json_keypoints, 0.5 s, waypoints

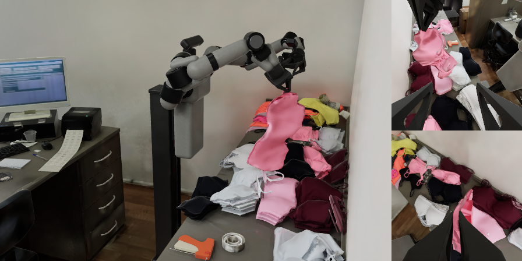R 502 -156 470, 37 57 -74, 67 -71 -21, 9. L 453 67 488, -23 -83 -50, -96 26 0, 70. Base. Camera 752 -1671 849, -36 87 -34, 92 38 0
{"right": {"points": [457.7, -224.0, 558.6, 492.0, -145.8, 473.1, 511.2, -166.0, 467.1]}, "left": {"points": [480.5, 166.7, 547.9, 409.3, 78.5, 488.0, 496.3, 54.6, 487.7]}, "base": [0.0, 0.0, 0.000]}

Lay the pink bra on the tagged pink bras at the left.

{"right": {"points": [440.7, -190.8, 582.2, 442.6, -104.2, 498.7, 461.7, -109.5, 495.9]}, "left": {"points": [481.0, 163.7, 547.7, 408.7, 76.8, 487.5, 495.0, 51.9, 486.8]}}
